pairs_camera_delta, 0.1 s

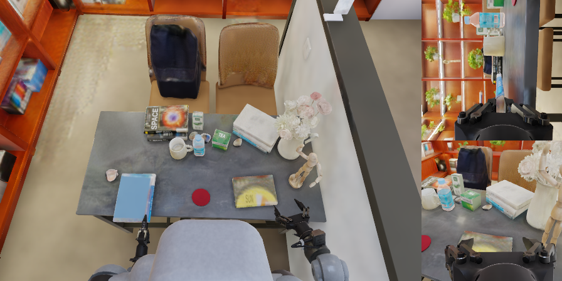R 294 249 1062, -22 -47 86, 96 -25 12, 89. L -297 352 1225, 0 -87 50, 1 50 87, 15. Camera 1296, 0 -45 -89

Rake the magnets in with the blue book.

L: position x=+10 y=+11 z=+9 rotation rx=+2.1 ry=+0.0 rz=+0.0 grip=-15
